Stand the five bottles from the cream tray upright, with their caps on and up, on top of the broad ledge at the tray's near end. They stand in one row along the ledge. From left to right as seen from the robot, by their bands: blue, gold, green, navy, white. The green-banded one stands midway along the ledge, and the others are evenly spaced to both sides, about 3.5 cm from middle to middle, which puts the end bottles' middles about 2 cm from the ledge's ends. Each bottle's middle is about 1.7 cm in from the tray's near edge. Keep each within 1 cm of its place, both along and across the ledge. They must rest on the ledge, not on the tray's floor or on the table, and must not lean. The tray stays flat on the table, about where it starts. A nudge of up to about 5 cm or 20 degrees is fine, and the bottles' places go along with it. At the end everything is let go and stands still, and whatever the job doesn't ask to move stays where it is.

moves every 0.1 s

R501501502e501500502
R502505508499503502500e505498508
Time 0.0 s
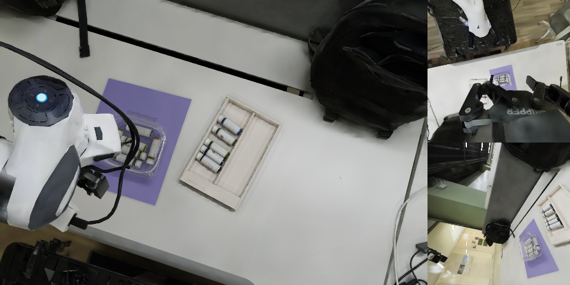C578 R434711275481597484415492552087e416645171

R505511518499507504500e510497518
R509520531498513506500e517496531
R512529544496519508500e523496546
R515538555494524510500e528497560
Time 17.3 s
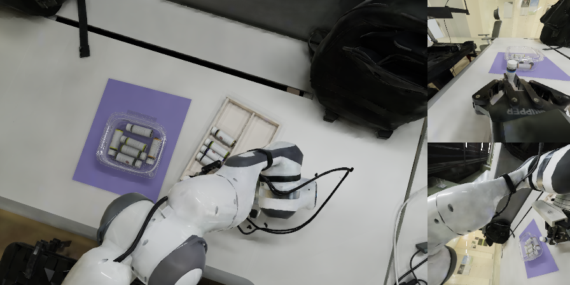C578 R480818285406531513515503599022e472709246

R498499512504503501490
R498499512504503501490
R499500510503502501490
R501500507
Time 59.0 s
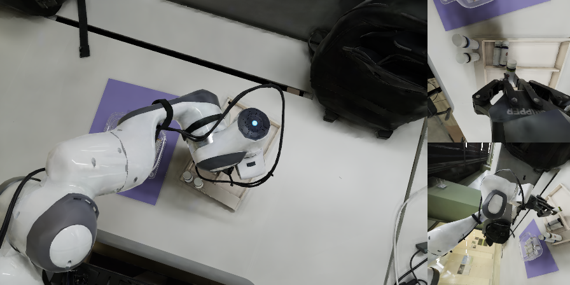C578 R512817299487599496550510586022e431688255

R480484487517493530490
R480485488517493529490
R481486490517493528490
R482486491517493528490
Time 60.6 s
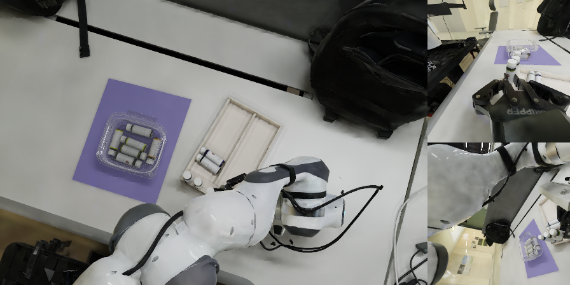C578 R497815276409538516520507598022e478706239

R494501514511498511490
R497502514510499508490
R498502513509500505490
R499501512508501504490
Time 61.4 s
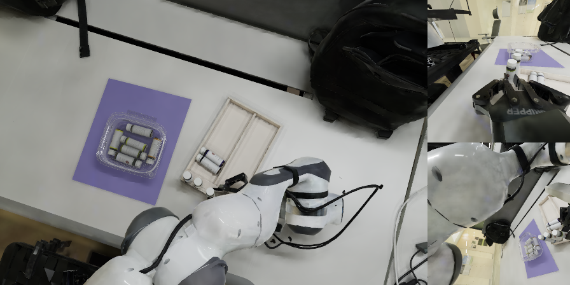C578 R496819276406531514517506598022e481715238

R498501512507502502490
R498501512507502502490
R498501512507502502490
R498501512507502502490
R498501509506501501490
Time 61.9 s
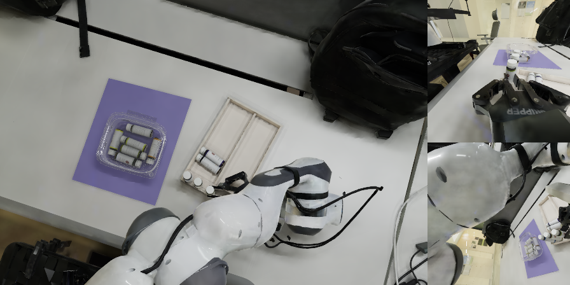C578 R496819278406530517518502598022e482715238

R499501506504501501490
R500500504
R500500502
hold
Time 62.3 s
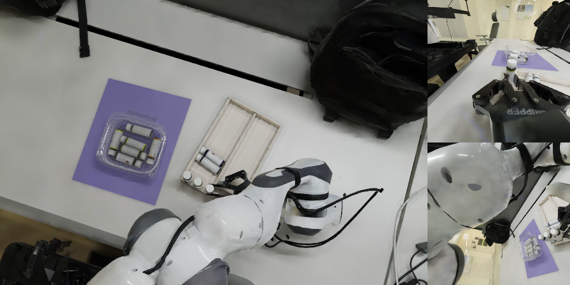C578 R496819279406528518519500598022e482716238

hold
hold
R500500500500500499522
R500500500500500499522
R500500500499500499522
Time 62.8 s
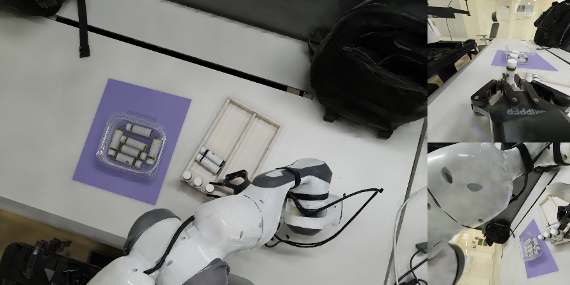C578 R496819279406528518519500598036e482716238

R500500500499499499513
hold
hold
hold
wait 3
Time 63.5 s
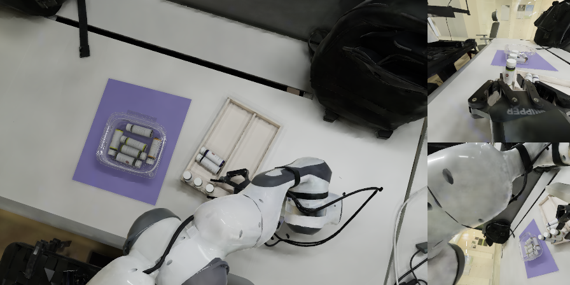C578 R496819280406529518519499598043e482716238

R500499498
R500499498
R506498496
R512496495498500498500
R521493494495501494500
R528491492493501491500
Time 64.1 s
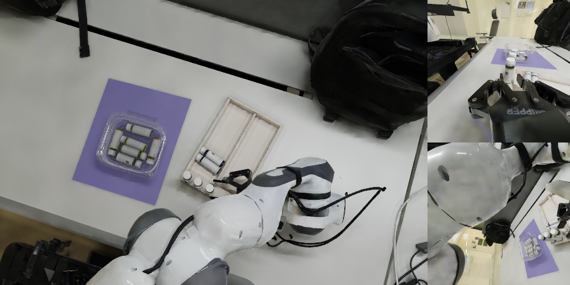C578 R499819279407532518519500598043e482715238

R528488496490501485480
R524485501487501481480
R516484508485501479483
R508483511484501478500
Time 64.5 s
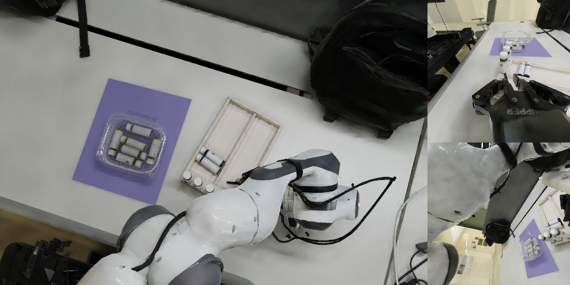C578 R509817281415551515521507597023e478710240

R501486512484502478500
R498488511484503478500
R496491510484503478500
R495493509484503478500
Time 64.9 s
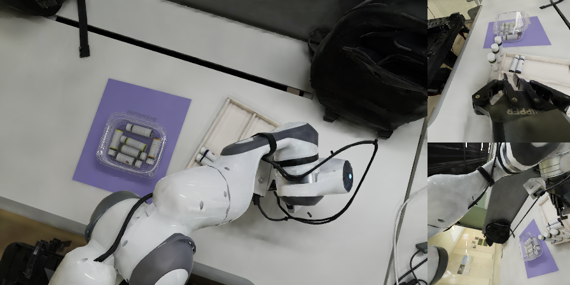C578 R511815288430571507526516595023e466700247

R492495509485504478500
R491496509485504478500
R488498507485504479500
R486499505484504479500
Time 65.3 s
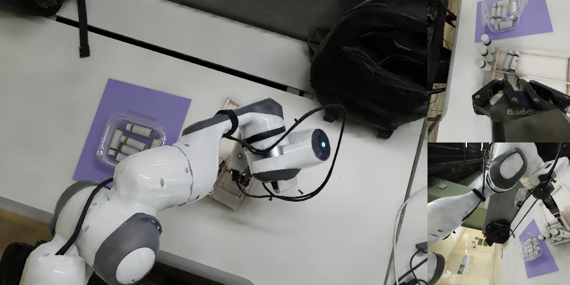C578 R510816295449586497533523592023e452695252

R484500503484504479500
R484501502485503478500
R482502499485503478500
R481502497485504478500
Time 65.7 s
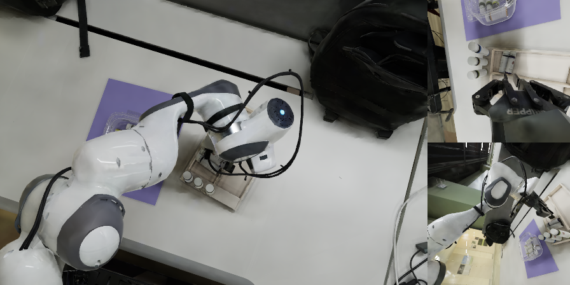C578 R506818300470594485540527587023e437694257

R481503493485504478500
R483503489486503480500
R488504487488503483500
R493505484489503485500
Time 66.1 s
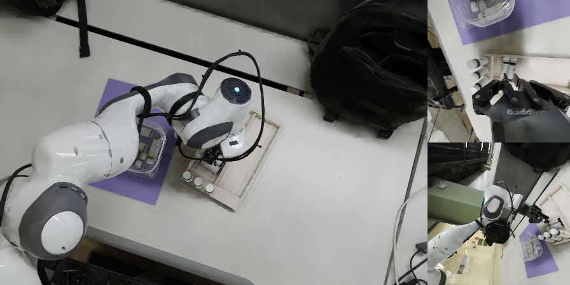C578 R499818302487596474548529583023e424694259

R498505483490503486500
R500505483490502486500
R501504484490502487500
R500503485490502486500
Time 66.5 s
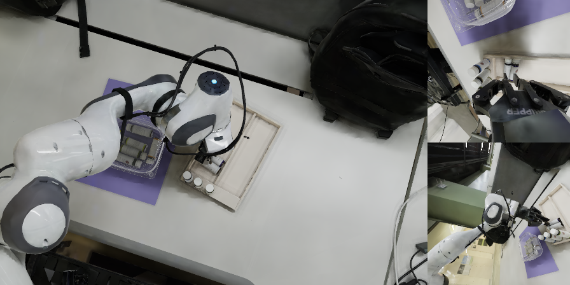C578 R497819301497594467552529580024e416696259

R499503485490502486500
R501502486492501489500
R503501486494501492500
R506500486496501495500
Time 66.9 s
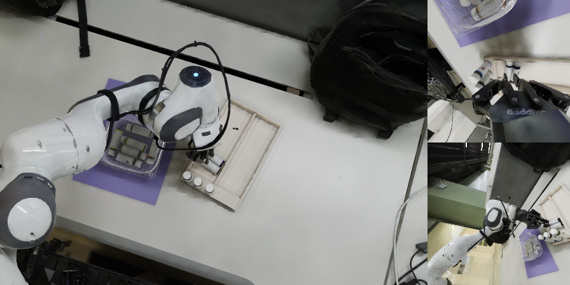C578 R495820301505593462555529578024e411699260

R508499486497501496500
R508499486497501497500
R507499487497501498500
R504500489498501498500
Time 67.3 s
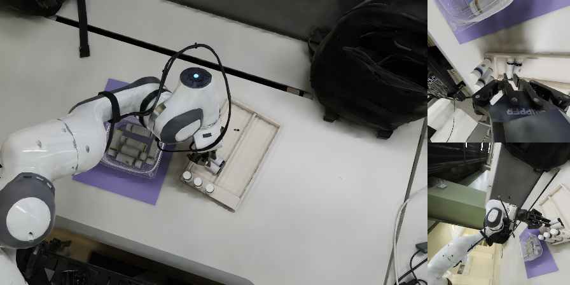C578 R497820299506592461556529578024e410699260

R502500493
R500500497
hold
hold
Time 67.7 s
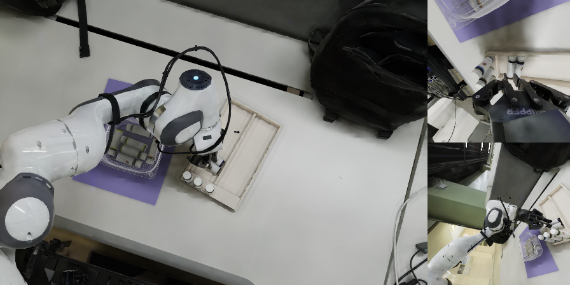C578 R497820297507591460557529577024e410699260

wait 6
R499502499
R499504497
R498506497
R498508498500499501500
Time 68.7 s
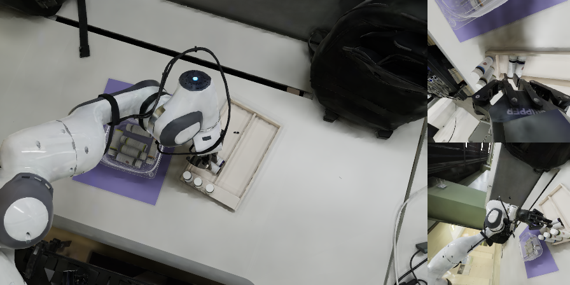C578 R497820296508591460557529577024e410699260

R497510499
R497513501
R497514501
R497514502
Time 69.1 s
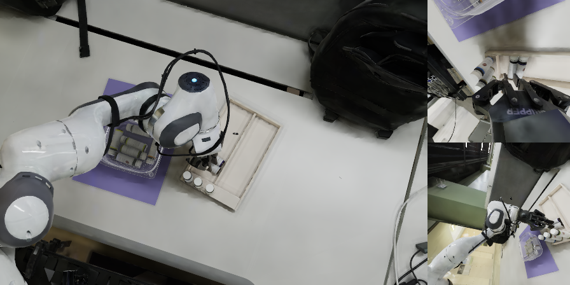C578 R497822296508591459557529577024e409700260

R497512503
R497509504
R497507505
R497505505
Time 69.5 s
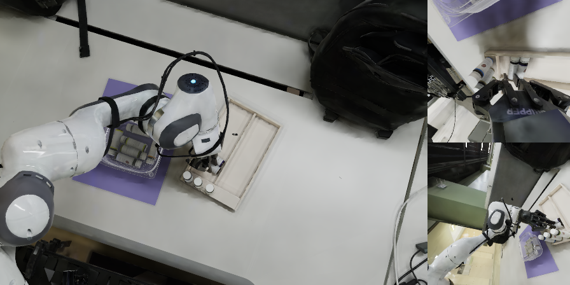C578 R497824295509591459556530577024e409701260

R497505505
R497505505
R498504505
R499503505
R500502504
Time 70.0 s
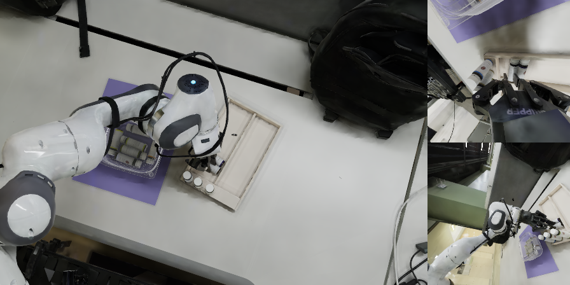C578 R497825296508591459556529577024e410701261

R500500504
R500500502
hold
hold
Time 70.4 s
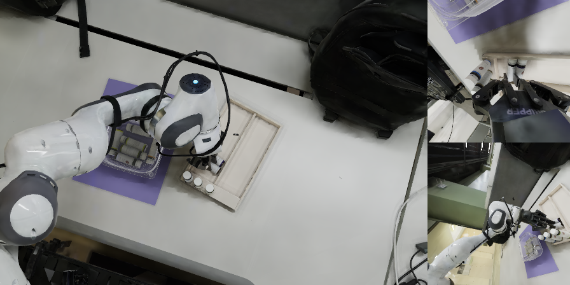C578 R497825297507592460556529577024e410701261

hold
hold
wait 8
R502501504
R506503509
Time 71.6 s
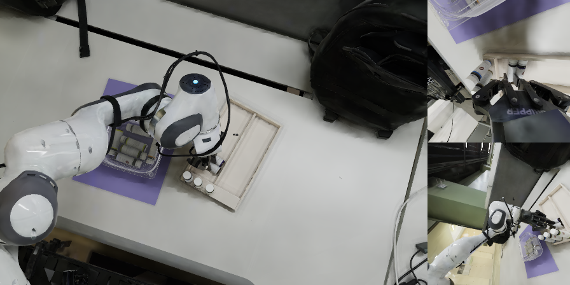C578 R497825297507592460556530578024e411702261

R510503514
R513504517
R516505519
R517506519
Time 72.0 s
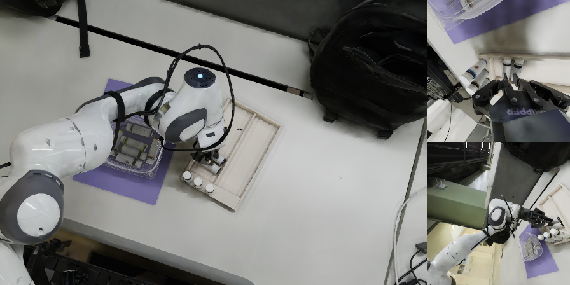C578 R499824301506592461556529578024e413703262

R517507519
R516507518
R515504517499500497500
R514501516500501496500
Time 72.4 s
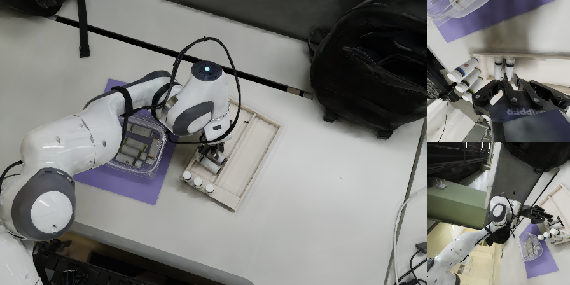C578 R503825306506592462555529579024e417706263

R511496512505501493507
R508492508510502489507
R504490504513502487514
R497488496514503487508
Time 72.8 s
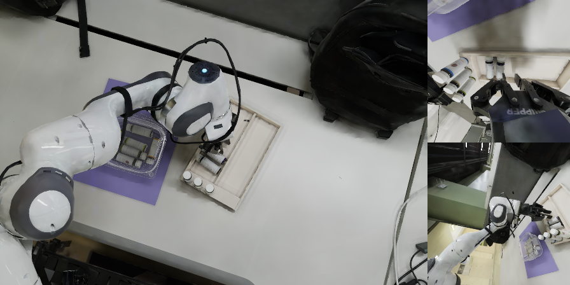C578 R506825310513594470556518581035e415706263

R490486491514503488507
R487484488514503489500
R489485488510502492500
R491487488506502496500
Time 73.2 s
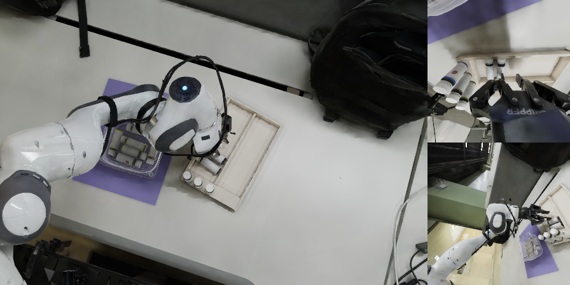C578 R504824309523595480558503582039e407702260

R494489491504501498500
R497490494503501499500
R499491496
R498491497
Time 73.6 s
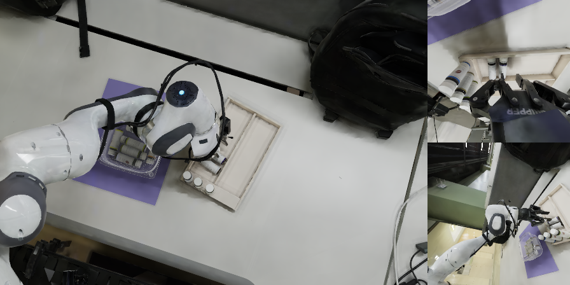C578 R504823308523595482558501581039e406700260

R497492497
R496494498
R497496499
R498499499
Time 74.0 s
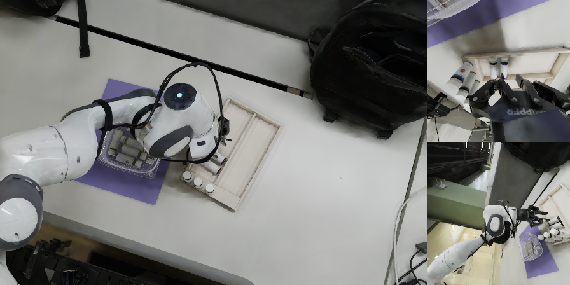C578 R503821307523596483559500581039e405698259

hold
R502501500
R503501501
R503501501
R503501501
R503501501
R503501501
R502501501
R502502501
R502502501
R502502501
R502502501
R502502501
R502502501
R502502501
R501502499
